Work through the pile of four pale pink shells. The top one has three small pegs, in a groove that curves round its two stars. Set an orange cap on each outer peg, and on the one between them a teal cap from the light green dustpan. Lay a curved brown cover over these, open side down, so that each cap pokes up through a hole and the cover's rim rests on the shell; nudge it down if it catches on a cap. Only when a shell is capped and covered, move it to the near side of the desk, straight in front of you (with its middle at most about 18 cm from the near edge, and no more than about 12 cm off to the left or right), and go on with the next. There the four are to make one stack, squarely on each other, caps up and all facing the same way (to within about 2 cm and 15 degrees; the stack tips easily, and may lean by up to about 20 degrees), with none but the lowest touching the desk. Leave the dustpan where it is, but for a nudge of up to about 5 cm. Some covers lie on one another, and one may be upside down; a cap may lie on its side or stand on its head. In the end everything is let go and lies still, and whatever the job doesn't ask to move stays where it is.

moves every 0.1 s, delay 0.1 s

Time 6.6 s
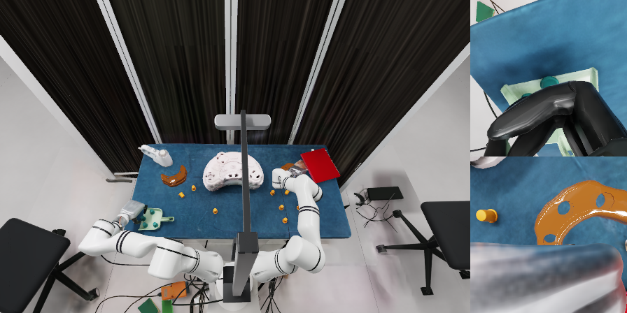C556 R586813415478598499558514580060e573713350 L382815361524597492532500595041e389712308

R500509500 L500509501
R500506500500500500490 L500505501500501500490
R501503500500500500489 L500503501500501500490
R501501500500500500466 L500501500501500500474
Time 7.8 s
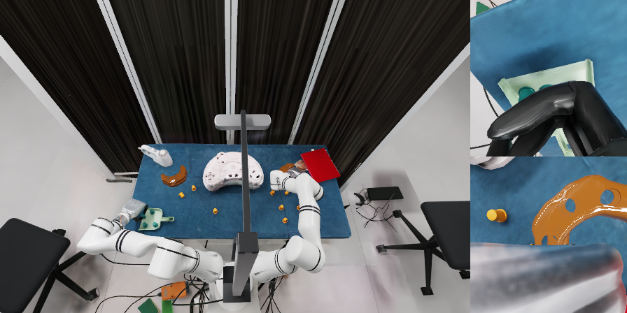C556 R581811408477597500562514578037e574710350 L387810363524597492535499594017e389707309

R487496480 L518488511
R487496481500502499490 L519490512500501499490
R483496475501504500490 L524490514500502500490
R478498469500504500490 L530488519501503500490
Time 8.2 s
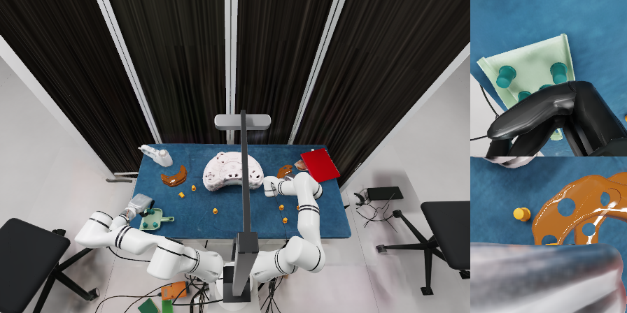C556 R575809398477597502565514575037e572709351 L395806368524597492538499593017e390701313

R485499478 L522492513
R485499478499502499490 L522492512500502499490
R482498473500503500490 L525490514
R477499468499503500490 L530487519501503500490
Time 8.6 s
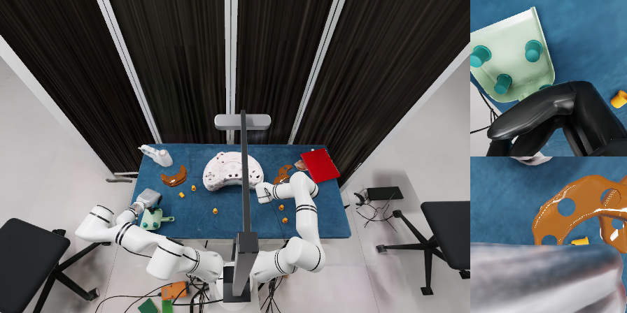C556 R568809388477597503568514572037e568709352 L405802373523597491540499592017e392696316

R485499478 L522491513
R482500480500502500490 L522492512500502499490
R478500476500504500490 L525491514500502500490
R473502472499503500490 L531488518501503500490
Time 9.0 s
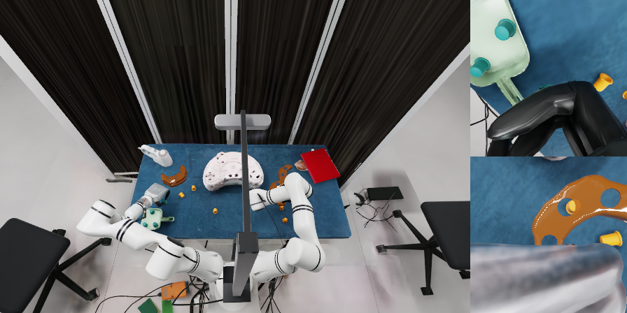C556 R562809380478597504571513569037e564711352 L413800378523597491542498591017e393693319

R481501481 L522491512
R479503483499502500490 L522492512500502499490
R474504482500504500490 L525491514500502500490
R468505479500504500490 L531488518501503500490
